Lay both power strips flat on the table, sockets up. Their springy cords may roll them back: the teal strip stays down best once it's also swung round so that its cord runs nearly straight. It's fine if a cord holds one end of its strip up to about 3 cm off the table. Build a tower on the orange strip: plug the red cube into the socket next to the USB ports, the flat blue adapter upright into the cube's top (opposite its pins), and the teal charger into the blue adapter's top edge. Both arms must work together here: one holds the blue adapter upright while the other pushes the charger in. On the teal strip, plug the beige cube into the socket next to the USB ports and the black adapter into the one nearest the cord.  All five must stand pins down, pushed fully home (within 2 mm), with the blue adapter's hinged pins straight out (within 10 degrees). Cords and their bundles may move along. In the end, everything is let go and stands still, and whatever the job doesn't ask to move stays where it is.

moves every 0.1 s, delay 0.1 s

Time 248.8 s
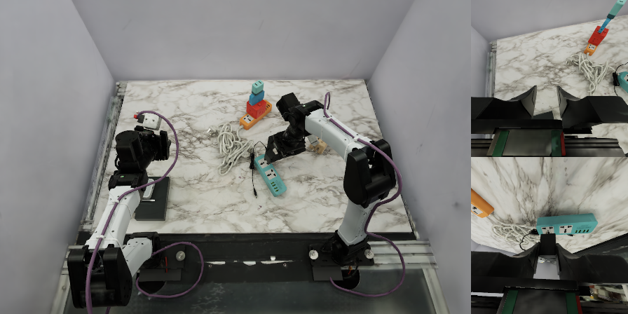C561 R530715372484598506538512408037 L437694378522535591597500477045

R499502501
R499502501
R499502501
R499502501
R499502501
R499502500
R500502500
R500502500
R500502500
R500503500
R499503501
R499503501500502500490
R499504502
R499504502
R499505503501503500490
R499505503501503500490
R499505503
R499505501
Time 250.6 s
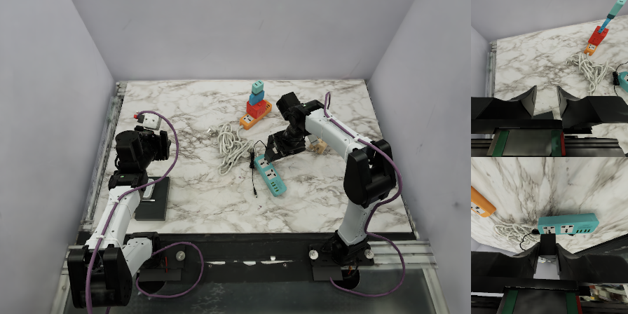C561 R530714373484598508537513408036 L437694378522535591597500477045

R499505500
R500505499
R500505499
R501504498
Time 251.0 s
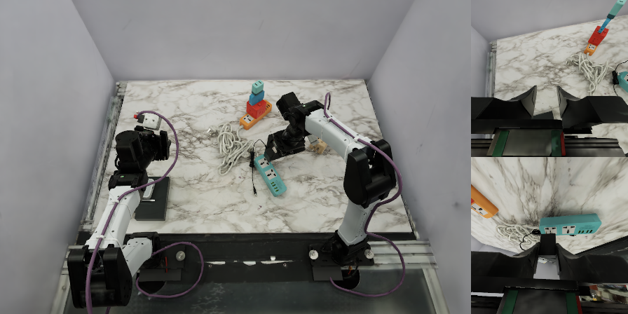C561 R530715374484598508536514408036 L437694378522535591597500477045

R500502499
hold
hold
hold
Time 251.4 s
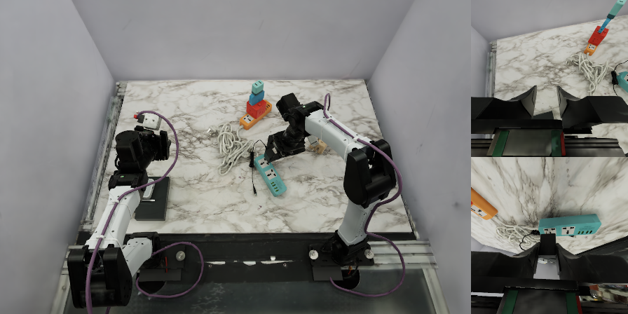C561 R530716374484598508535514407036 L437694378522535591597500477045

R501500499499497499490
R501501498499495498490
R501500498499495498490
R500500498499495498490
R501499499499496499490
R500498500499496499490
R500498500499497499490
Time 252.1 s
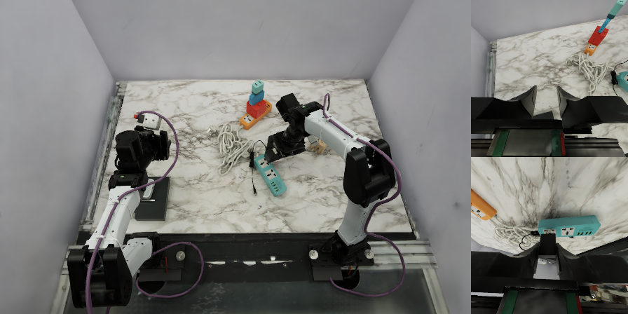C561 R531716373485599508537513408036 L437694378522535591597500477045

R499498500
R500497500
R500498499
hold
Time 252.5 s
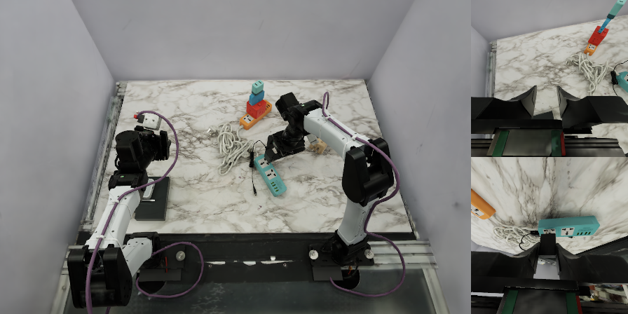C561 R531716374485599507539512409036 L437694378522535591597500477045

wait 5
R499501501
R499502501
R499504501
R499506502
R499508502
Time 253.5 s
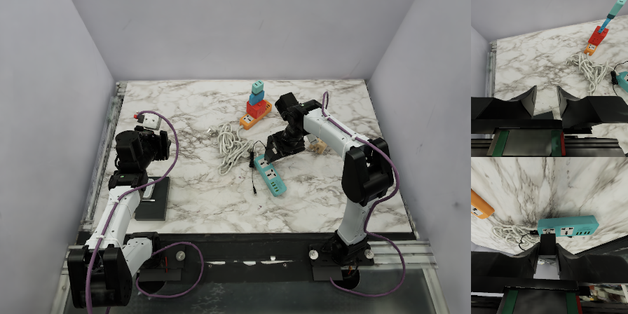C561 R530716373485599506539511409036 L437694378522535591597500477045

R499510501
R499512502
R499511502
R500512501
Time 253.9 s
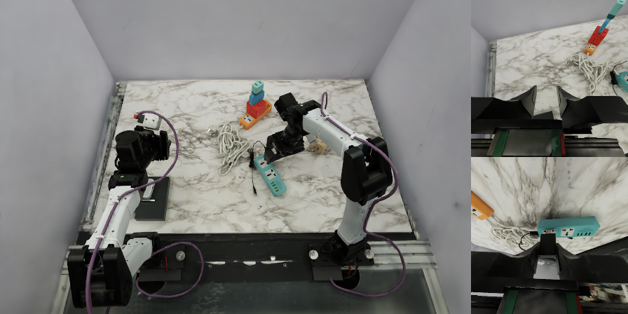C561 R530717374485599507539512409036 L437694378522535591597500477045

R501511499
R501510498
R501509498
R501509498
